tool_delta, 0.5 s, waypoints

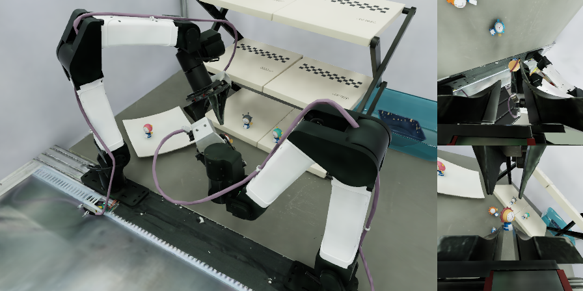R 23 563 639, -1 9 100, 85 -52 6, 22. L -15 512 686, 43 81 -39, 82 -54 -22, 51. Camera 700, 0 65 76, 100 0 0

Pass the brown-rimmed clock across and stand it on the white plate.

R510505499497503505483 L503512500494500501501
